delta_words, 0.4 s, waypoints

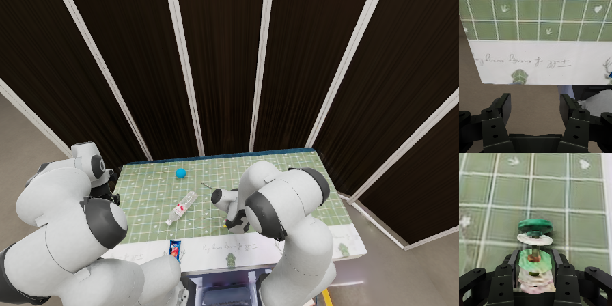R 91 1038 424, 50 86 8, 16 0 -99, 30. L -563 816 351, 5 88 -47, 100 0 9, 50. Camera 1064, -1 76 65, 100 2 0

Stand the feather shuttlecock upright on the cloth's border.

R up 21 tipaway 0 close 30 L right 0
